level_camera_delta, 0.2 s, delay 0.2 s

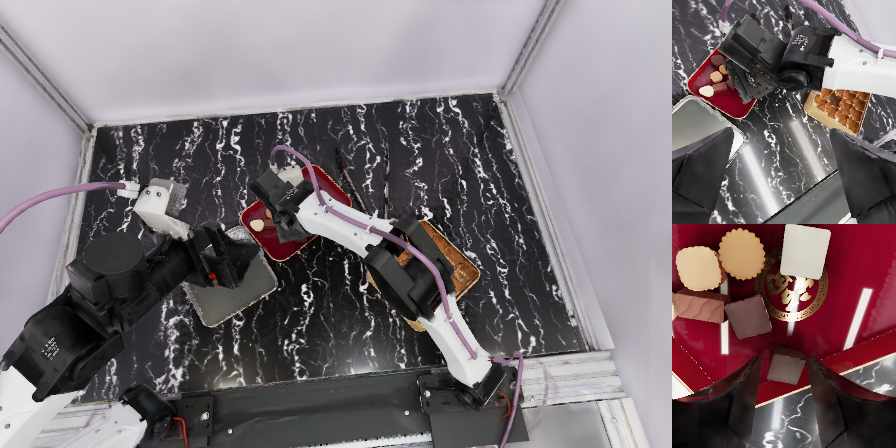R -96 888 386, -9 92 39, 97 -2 25, 44. L -172 584 238, 47 40 79, 87 -37 -33, 87. Camera 915, -1 91 42, 100 1 0

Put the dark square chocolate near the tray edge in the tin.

R499498503501500501499
